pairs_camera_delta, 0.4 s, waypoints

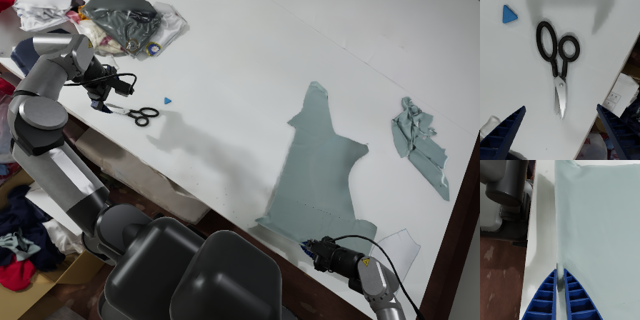R 255 338 936, -52 1 86, 45 -85 28, 9. L -478 -233 904, -4 26 96, -21 94 -26, 101. Camera 1019, 18 -23 -96

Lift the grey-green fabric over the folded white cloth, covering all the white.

R: position x=-1 y=+3 z=+0 rotation rx=-0.1 ry=-0.1 rz=+0.0 grip=-9 | L: position x=+0 y=+0 z=+0 grip=+1
